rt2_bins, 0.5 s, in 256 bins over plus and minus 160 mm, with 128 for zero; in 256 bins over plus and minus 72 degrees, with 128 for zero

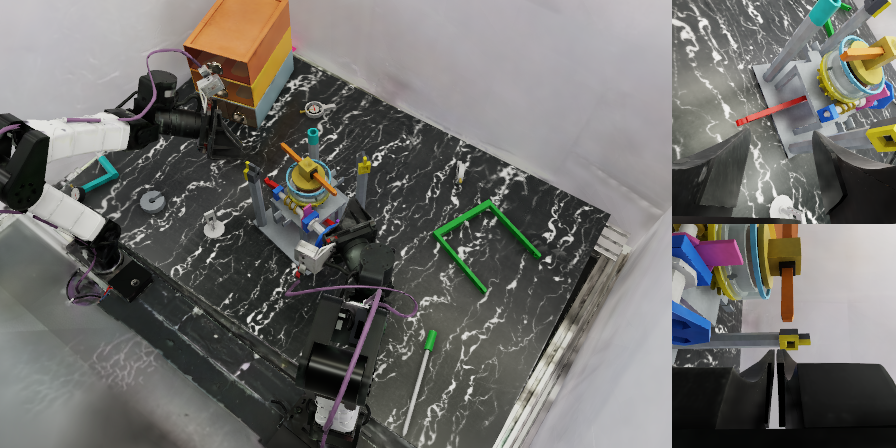R 337 -84 188, 46 89 -3, 8 -1 100, 4. L 333 204 160, 66 -68 -33, -49 -72 50, 60. Camera -167 -423 1105, 42 31 -85, 60 -80 1

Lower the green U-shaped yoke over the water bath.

0 169 104 102 142 175 98 200 128 128 128 128 128 128 86
